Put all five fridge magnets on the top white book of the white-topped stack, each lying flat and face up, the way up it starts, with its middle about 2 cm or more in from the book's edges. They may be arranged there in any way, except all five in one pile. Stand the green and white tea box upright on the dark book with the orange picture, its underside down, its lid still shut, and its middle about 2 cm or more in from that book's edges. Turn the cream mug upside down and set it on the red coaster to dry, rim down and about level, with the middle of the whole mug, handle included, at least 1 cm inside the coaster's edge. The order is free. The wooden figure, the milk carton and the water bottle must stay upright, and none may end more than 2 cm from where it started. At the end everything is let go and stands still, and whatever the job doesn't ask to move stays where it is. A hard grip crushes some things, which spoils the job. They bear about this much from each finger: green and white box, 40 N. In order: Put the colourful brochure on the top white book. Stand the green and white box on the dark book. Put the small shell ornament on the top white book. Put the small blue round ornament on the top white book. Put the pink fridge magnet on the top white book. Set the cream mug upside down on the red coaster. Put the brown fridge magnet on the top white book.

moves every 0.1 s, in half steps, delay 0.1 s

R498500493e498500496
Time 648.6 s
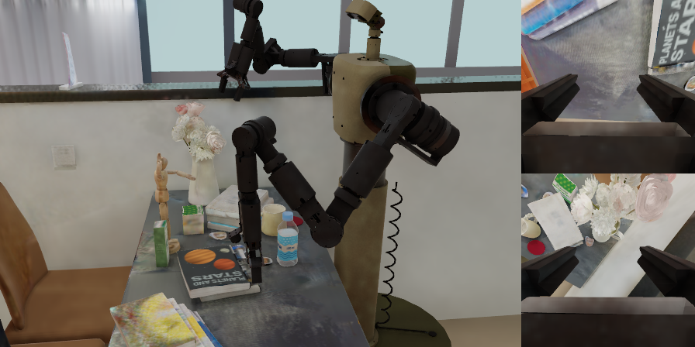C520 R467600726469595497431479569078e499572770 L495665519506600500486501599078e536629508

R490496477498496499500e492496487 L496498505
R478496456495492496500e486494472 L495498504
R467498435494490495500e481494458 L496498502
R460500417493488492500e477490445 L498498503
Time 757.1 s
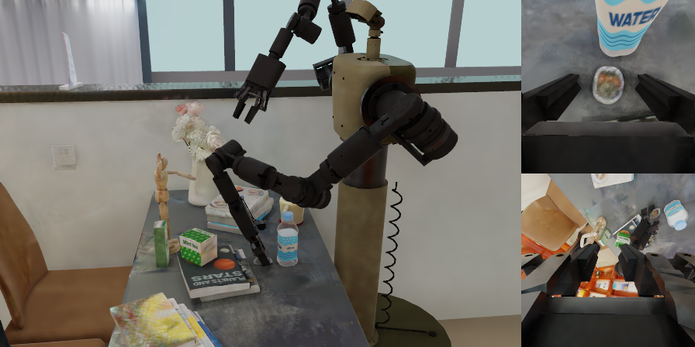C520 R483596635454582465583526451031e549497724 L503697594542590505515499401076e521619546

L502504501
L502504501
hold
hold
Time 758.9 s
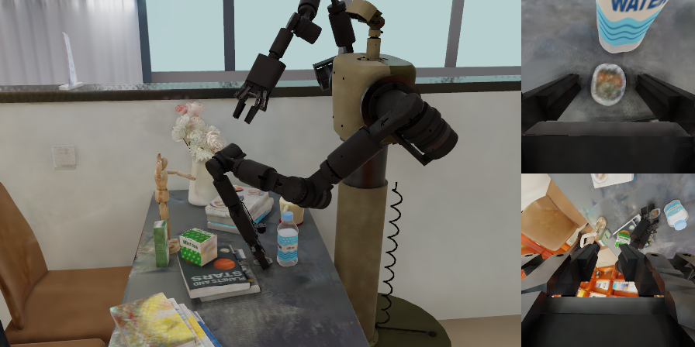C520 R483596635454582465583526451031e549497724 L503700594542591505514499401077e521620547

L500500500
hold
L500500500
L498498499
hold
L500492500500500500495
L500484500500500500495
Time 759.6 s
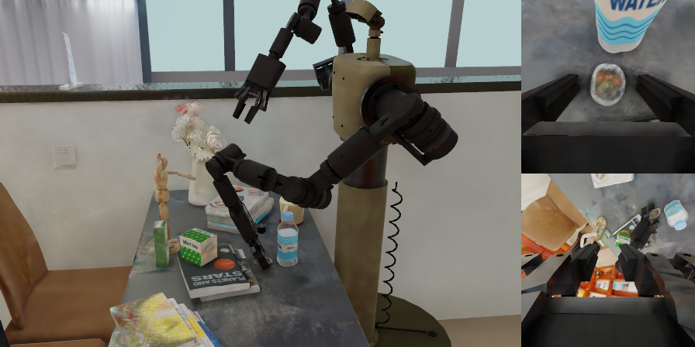C520 R483596635454582465583526451031e549497724 L503699594542591505514499401077e521620547

L500488500500500500492
L500494500500500500492
L500496500500500500492
L500498500500500500492
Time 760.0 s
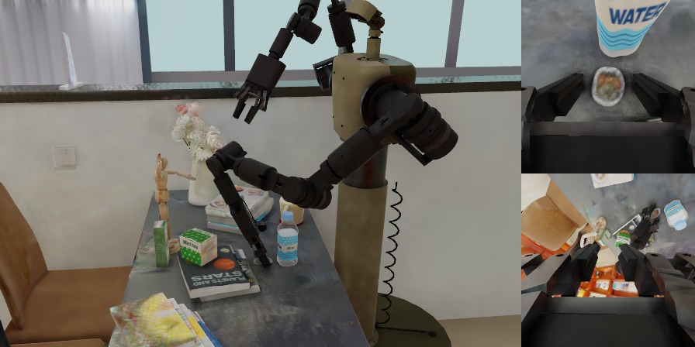C520 R483596635454582465583526451031e549497724 L503698594542590505514499401063e521620546

L500500500500500500492
L500500500500500500492
L500500500500500500492
L500500500500500500492
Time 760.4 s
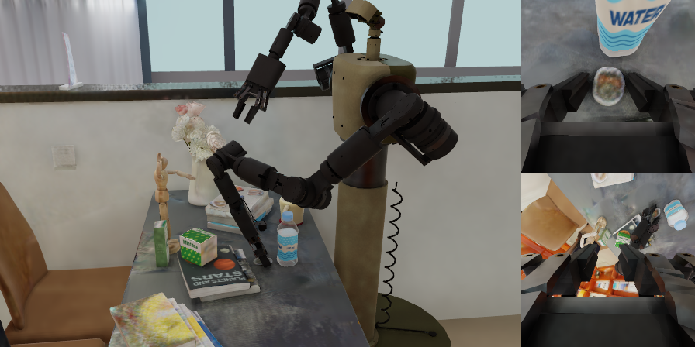C520 R483596635454582465583526451031e549497724 L503698595542591505514499401052e521620546

L500500500500500500492
L500500500500500500492
L500500500500500500492
L500500500500500500495
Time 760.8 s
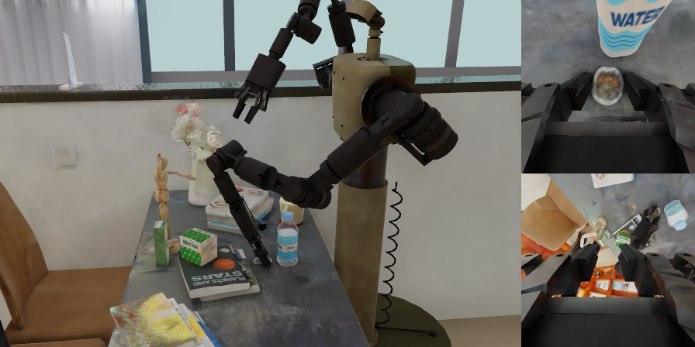C520 R483596635454582465583526451031e549497724 L503697595542591505514499401047e521620546

L500500500500500500506
L500480500
L500458500
L500434500
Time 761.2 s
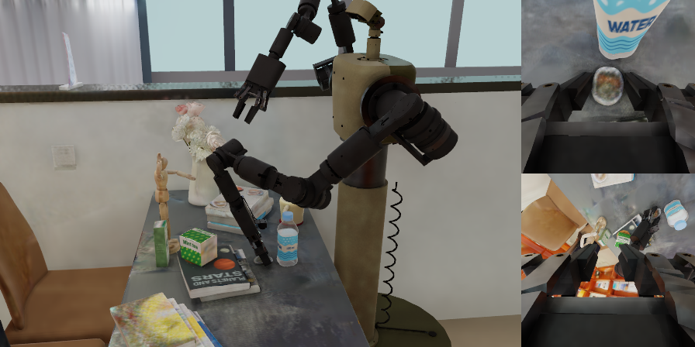C520 R483596635454582465583526451031e549497724 L503693594542590505514499401047e520618546

L500418500e478466486
L498410499e475458486
L498408499
L499408502
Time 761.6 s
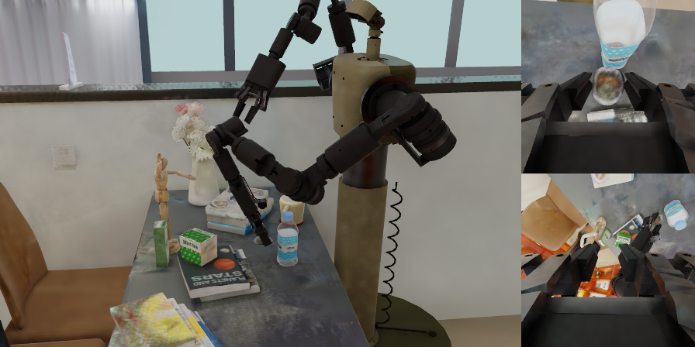C520 R483596635454582465583526451031e549497724 L503675594542590505515498401047e516611544

L498408499
L500446500
L500488500e493484492
Le494490491
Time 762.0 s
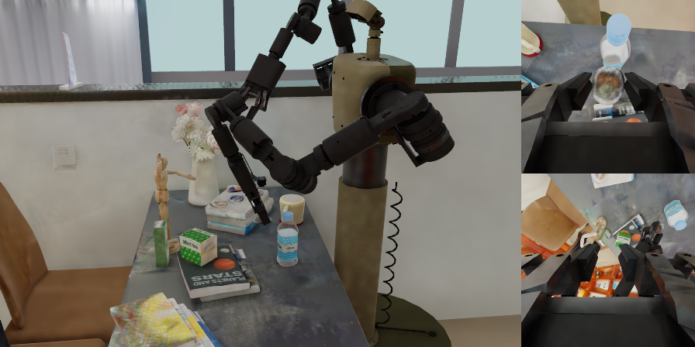C520 R483596635454582465583526451031e549497724 L503663595542590505514499401047e514606544

hold
hold
hold
R483482525501506506500e517494511
R457446570501518516500e547486533
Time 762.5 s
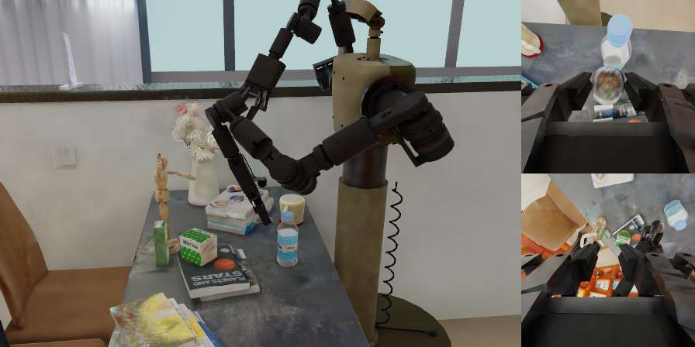C520 R483596636453582466582527450031e551497726 L503663594542590505514499401047e513605543

R456438577498520516500e553486540
R479468537498508509500e527494521
R495492506
hold
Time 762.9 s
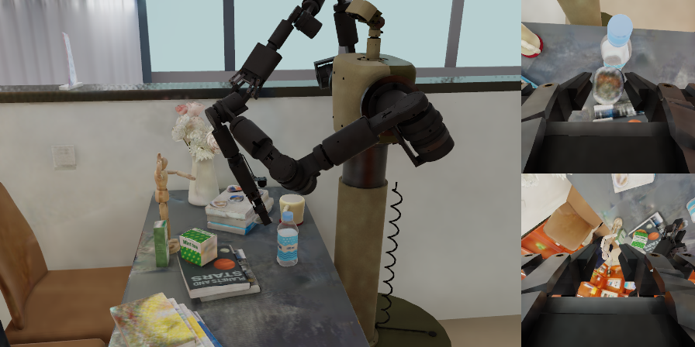C520 R476587647444577471575533443031e557495730 L503663594542590505514499401047e513605543

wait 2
L499502504500498500500e500500500
L495506516499490502500e500500503
L489512532500480503500e500500503
L484516548499472504500e501502506
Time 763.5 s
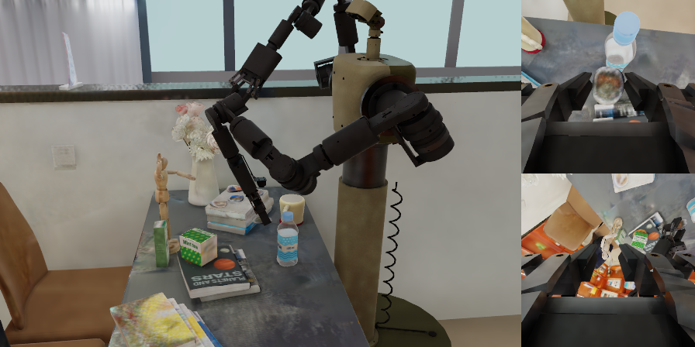C520 R476587647444577471575533443031e557495730 L501664598540591509523499403047e513605544

L480520563499464504500e501500508
L476522572502458504500e502502507
L474522578502452504500e502504507
L469522584503448502500e501502508
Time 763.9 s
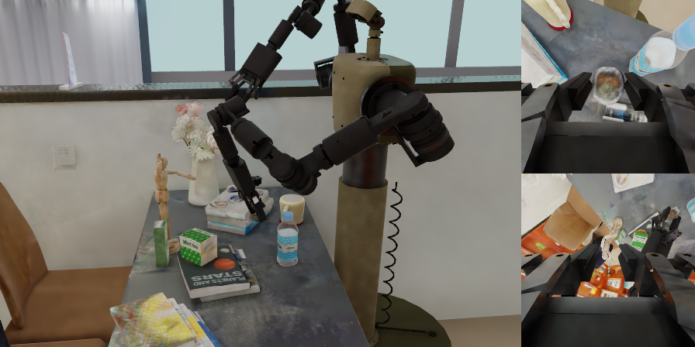C520 R476587647444577471575533443031e557495730 L496668613532592520553500416047e513605545

L466520587504448501500e502502511
L466516587507448500500e502504511
L467512586510450497500e503504510
L468510581509450494500e502502511
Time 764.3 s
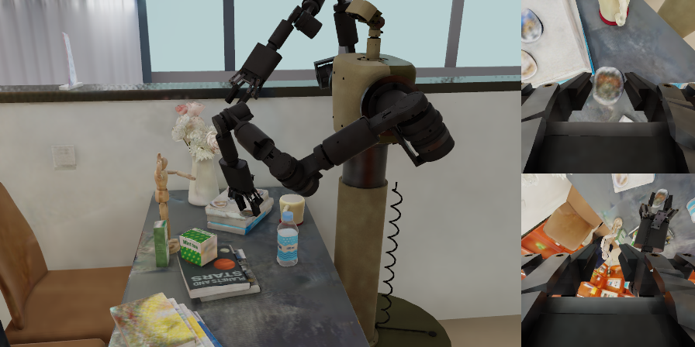C520 R476587647444577471575533443031e557495730 L488672632521591536583503444047e514605548

L470504575509454494500e503502510
L472502567511460496500e502502507
L476500557510464493500e501502506
L481498545509472494500e502502507
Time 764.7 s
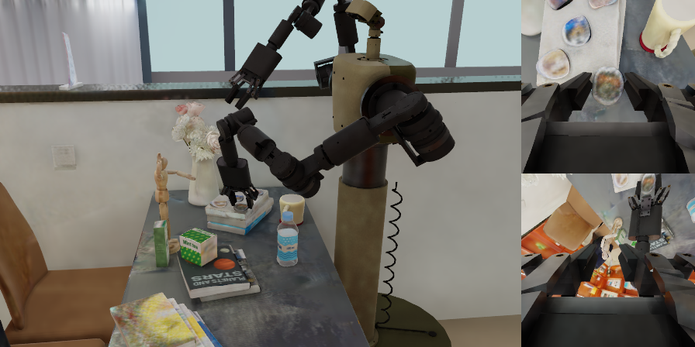C520 R476587647444577471575533443031e557495730 L482673647512587548597501475047e514606549

L486498532507480498500e502502504
L492500517504490498500e500500503
L498500506e499498504
hold
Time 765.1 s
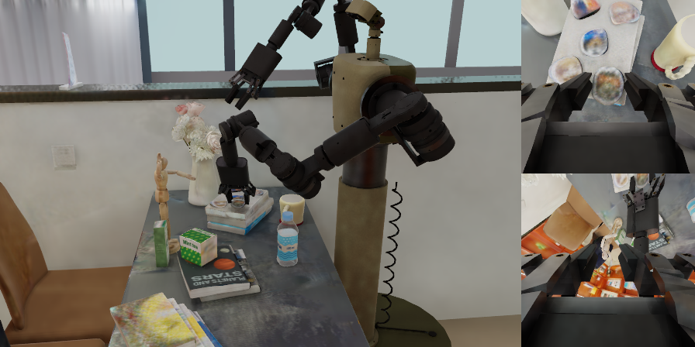C520 R476587647444577471575533443031e557495730 L480673651508585552599500484047e514606550

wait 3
L501508508
L502514517
L503516512
L502518504e518530519
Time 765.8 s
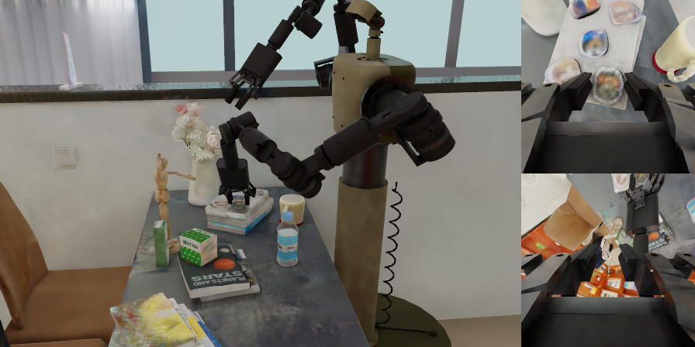C520 R476587647444577471575533443031e557495730 L481675654508585552599500484047e515607552

R500500500500500500517 L500510500500500500514e515528516
R500500500500500500517 L502504501498500499512
R500500500500500500512 L500500500500500500509
hold
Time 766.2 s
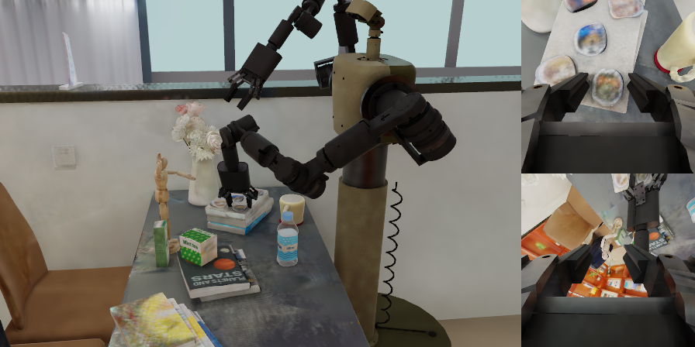C520 R476587647444577471575533443046e557495730 L481677654509585551599500484057e517610554

hold
hold
hold
R500500500500500500516 L501488498500500500505
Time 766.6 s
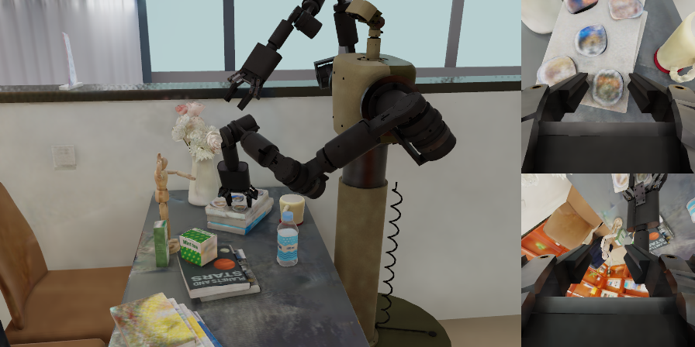C520 R476587647444577471575533443046e557495730 L481677654509585551599500484057e517610554

R500500500500500500516 L501476496500500500505
R500500500500500500512 L501474496
L500474497
L500482497e502502507
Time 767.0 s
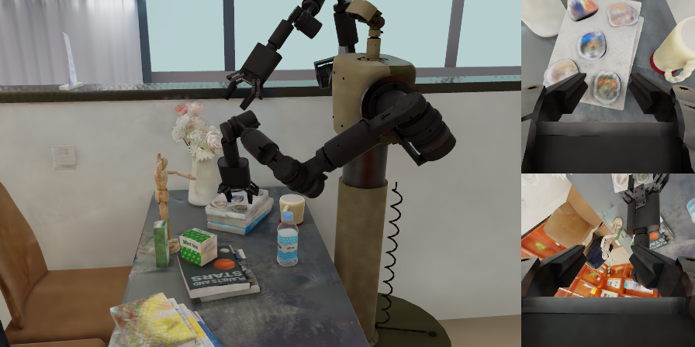C520 R476587647444577471575533443061e557495730 L482672653509585551599500483060e516609553

R500500500500500500517 L499484494500500500518e504506505
R500500500500500500517 L499482494500500500518
R500500500500500500513 L501482496500500500513
R500500500500500500505e510498493 L500484493
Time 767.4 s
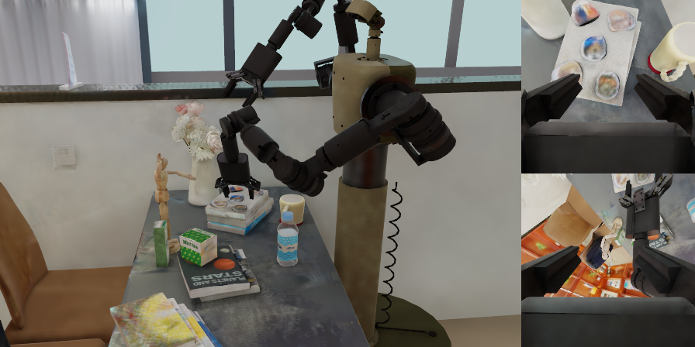C520 R476587647444577471575533443076e558495730 L482668652509585551599500483076e516609553

Re510498493 L499484494
L499486494
L501488496
L501490496
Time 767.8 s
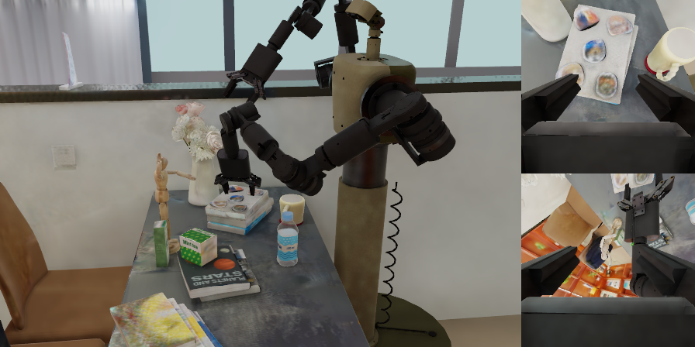C520 R477588647444577471576533443076e558495729 L482665651509585551599500483076e516608552

L501490496
L500492497
L500492497
L500492497
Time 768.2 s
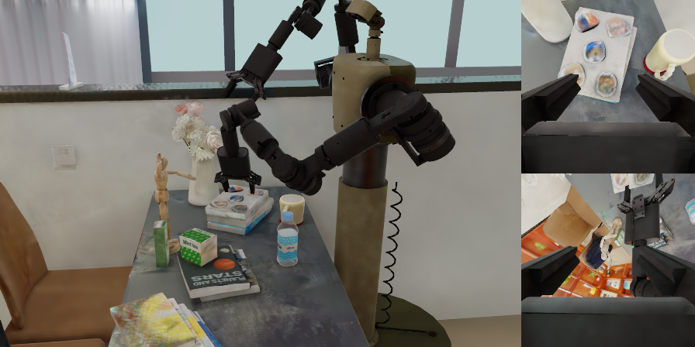C520 R477588647444578471576533443076e558495729 L482663650509585551599500483076e515607552

L500494497
L501494498
L501494498
L500496497
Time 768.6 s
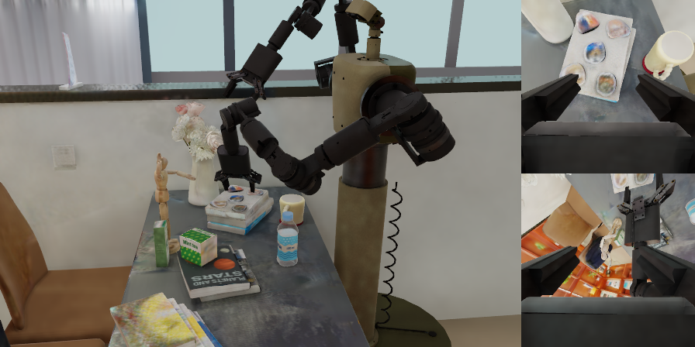C520 R477588647444578471576533443076e558495729 L482662650509585551599500483076e515607551

L500496497
L501496498
L500496500
L498496499
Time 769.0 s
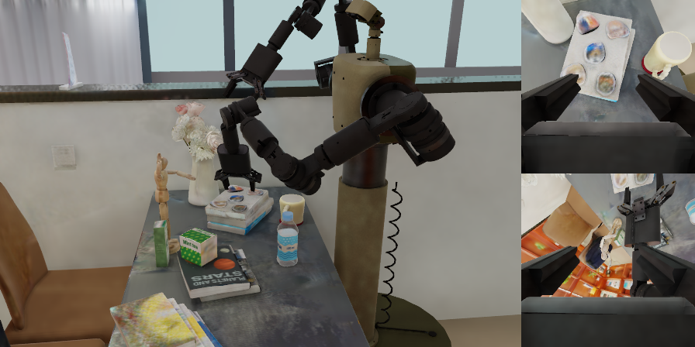C520 R477588647444578471576533443076e558495729 L482661649509585551599500483076e515607551

L500494497
L500496497
L500496497
L501494498
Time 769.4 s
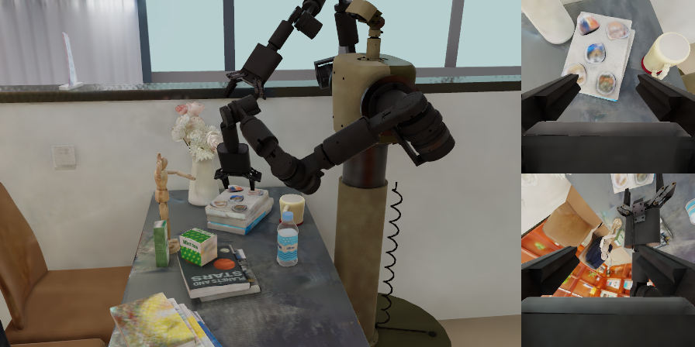C520 R477588647444578470576533443076e558495729 L482660649509585551599500483076e515606551

L501496498
hold
Re509498494
Re509498494
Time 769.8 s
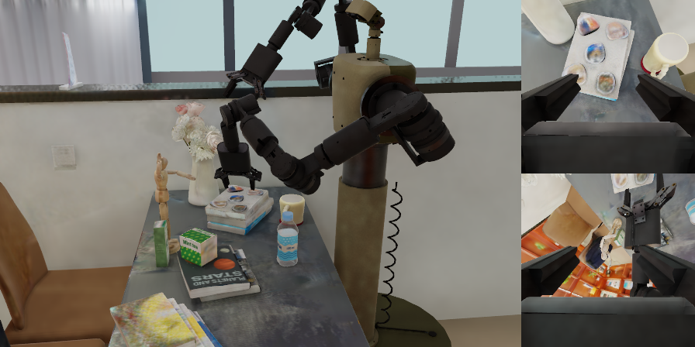C520 R477588647444578470576533443076e559495729 L482660649509585551599500483076e515606550

hold
hold
hold
hold
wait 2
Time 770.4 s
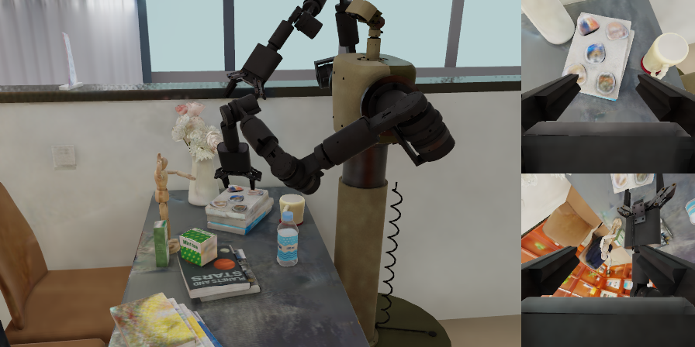C520 R477588647444578471576533443076e559495729 L482660649509585551599500484076e515606550

hold
hold
hold
hold
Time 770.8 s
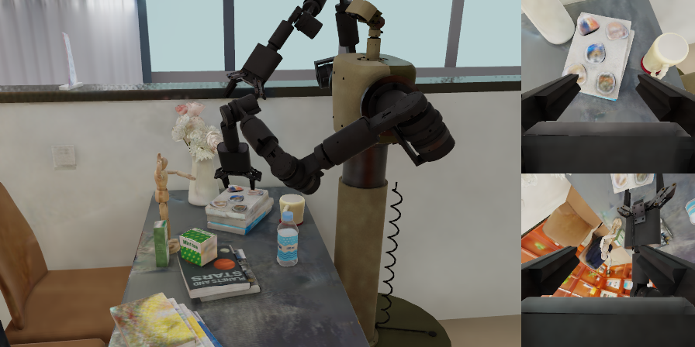C520 R477588647444578471576533443076e559495729 L482660649509585551599500484076e515606550

hold
hold
hold
hold
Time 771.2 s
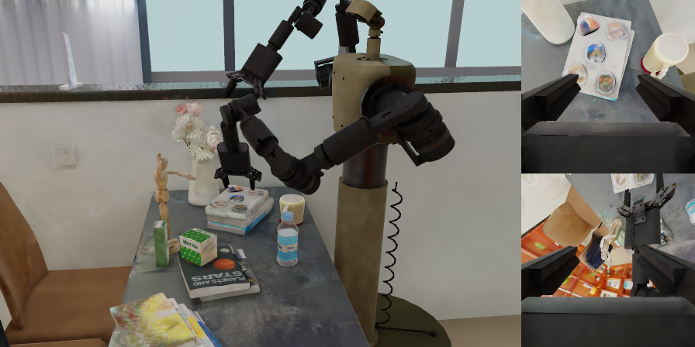C520 R477588647444578471576533443076e559495729 L482660649509585551599500484076e515606550

done
